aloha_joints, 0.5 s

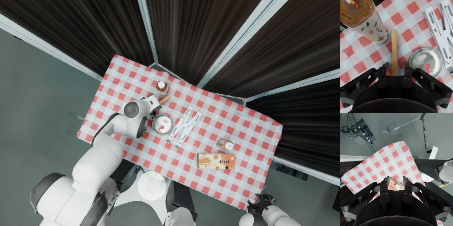R joints -13 -22 -24 -149 -11 129 47, 328 -493 244, 0 0 -100, -86 50 0, 42. L joints -9 23 0 -130 -20 163 1, 568 168 63, 16 -12 -98, -59 -81 0, 45. Camera 531 37 1143, 4 2 -100, 37 -93 0
[-0.153, 0.410, 0.007, -2.270, -0.344, 2.844, 0.017, 0.53, -0.221, -0.377, -0.417, -2.600, -0.191, 2.245, 0.823, 0.49]

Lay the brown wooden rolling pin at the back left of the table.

[-0.136, 0.528, -0.014, -2.207, -0.369, 2.901, 0.028, 0.06, -0.221, -0.377, -0.417, -2.600, -0.191, 2.245, 0.823, 0.49]
